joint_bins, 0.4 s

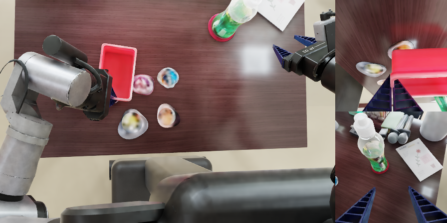R joints 5 -44 2 -139 -38 69 -81, 359 -230 185, 64 27 -72, 40 -92 1, 66. L joints 1 40 -7 -116 60 89 -15, 225 208 62, -3 -35 -94, 99 -12 1, 5. Camera 143 212 865, 6 -18 -98, -2 -98 18

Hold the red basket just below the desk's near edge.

129 133 141 123 142 135 132 144 117 127 111 127 125 129 128 0
